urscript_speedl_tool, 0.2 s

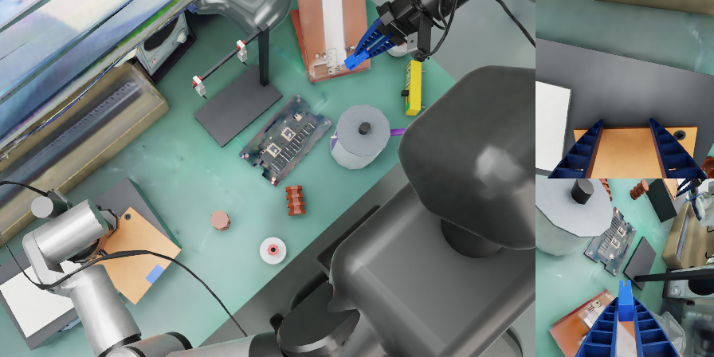R 204 1015 477, -67 65 -36, -73 -67 17, 16. L -360 1097 90, -10 99 9, 63 0 77, 56. Camera 1202, 0 98 19, 100 0 0

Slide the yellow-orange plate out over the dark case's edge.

speedl(in_tool([0.000, 0.000, 0.000, 0.00, 0.00, 0.00]), a=5) # right
rq_move(255) # right
speedl(in_tool([-0.009, -0.006, -0.006, 0.00, 0.01, -0.07]), a=5) # left
rq_move(115) # left
